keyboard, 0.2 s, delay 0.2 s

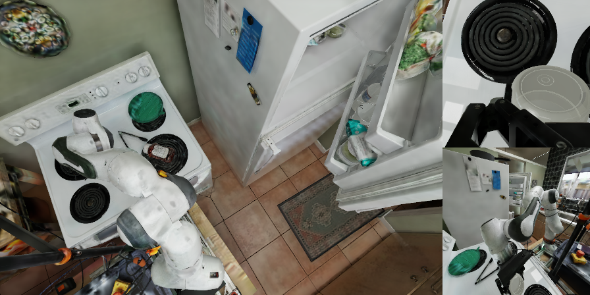R -593 969 238, -32 85 -42, -68 11 73, 78. Camera 1073, 0 94 35, 100 0 0

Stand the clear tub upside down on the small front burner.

> a8 r2 s20 k5 q2 j6 x40
